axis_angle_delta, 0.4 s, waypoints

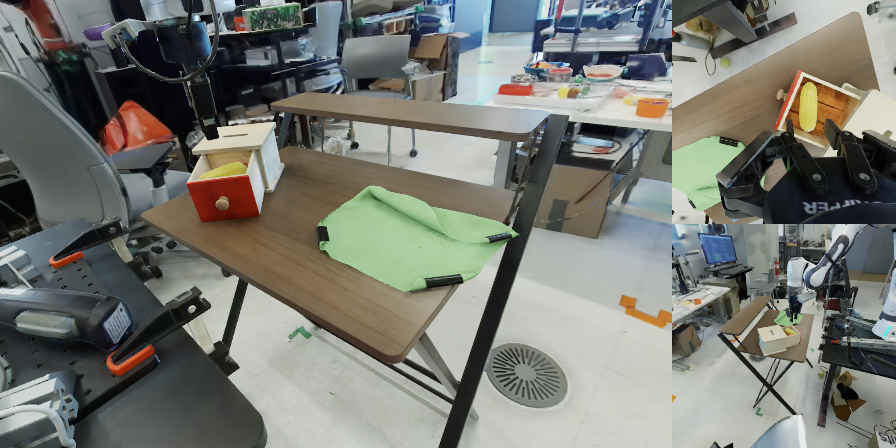R 546 167 171, -1 1 -100, 31 95 0, 44. Camera 295 -458 342, 54 66 -52, 73 -68 -10

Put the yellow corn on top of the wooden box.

position: 1.8 1.0 -0.9; rotation: -0.34 -0.93 -0.11 1.6
